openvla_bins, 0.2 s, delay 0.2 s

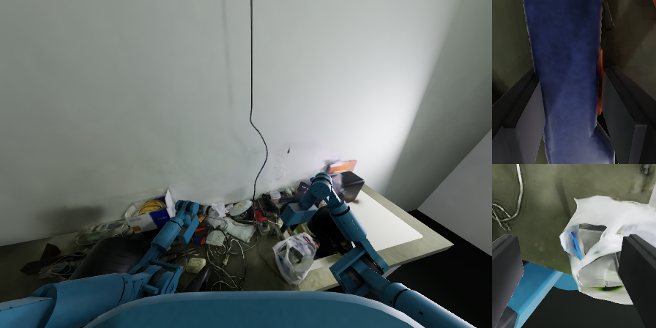R 197 306 649, -29 83 47, 89 6 45, 53. L -330 466 860, 3 85 52, 20 -51 83, 28. Base. Camera 866, -3 -85 -53

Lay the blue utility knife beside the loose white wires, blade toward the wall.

128 128 128 128 128 128 186 147 116 110 130 139 133 59 128 128 128
